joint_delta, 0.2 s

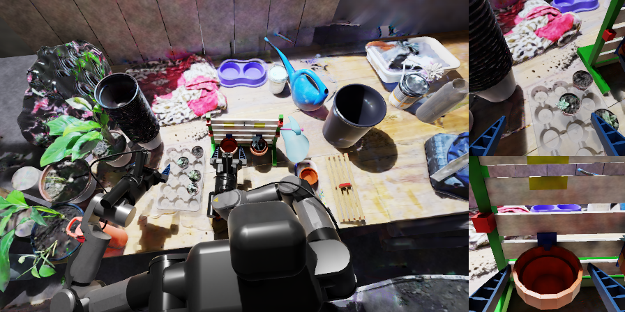R joints -70 -12 90 -86 16 100 18, 503 25 101, 98 -13 -18, -13 -99 1, 91. L joints 11 70 23 -131 72 50 83, 421 309 198, 77 -29 -57, -37 -93 -2, 94. Camera 19 30 1137, 39 -2 -92, -9 -100 -2

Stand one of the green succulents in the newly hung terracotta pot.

R513511511432513574486501 L587435482468529439634490
